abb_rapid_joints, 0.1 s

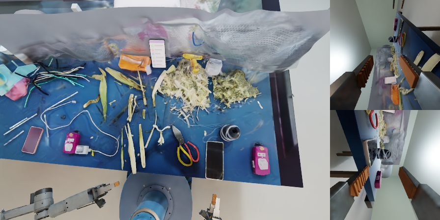R joints -110 52 -94 78 -108 -146, 181 -305 54, 99 -14 1, -1 -1 100, 48. L joints 63 19 -123 134 34 -79, 209 100 135, 45 -89 0, 0 0 -100, 40. Camera 339 -148 800, 27 10 -96, 8 -99 -9
T_ROB_R: MoveAbsJ [-109.7,51.8,-93.7,77.7,-107.6,-145.9], vmax, fine, tool0;
T_ROB_R: g_MoveTo 47.7;
T_ROB_L: MoveAbsJ [63.0,19.1,-123.0,134.3,34.1,-79.3], vmax, fine, tool0;
T_ROB_L: g_MoveTo 40.1;

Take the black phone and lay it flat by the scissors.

Stop;
